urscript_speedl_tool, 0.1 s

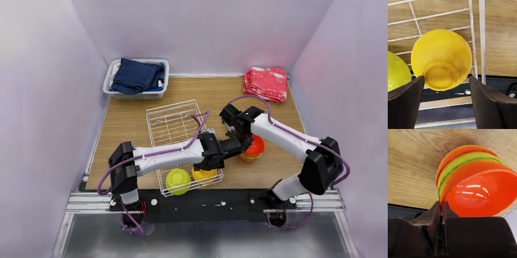R 221 750 321, 12 98 13, 85 -17 50, 5. L 59 733 240, 0 94 33, 99 -3 10, 64. Camera 855, 0 87 49, 100 0 0

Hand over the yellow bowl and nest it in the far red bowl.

speedl(in_tool([0.000, 0.000, 0.000, 0.00, 0.00, 0.00]), a=5) # right
rq_move(255) # right
speedl(in_tool([-0.001, 0.003, 0.000, 0.00, 0.00, 0.00]), a=5) # left
rq_move(61) # left
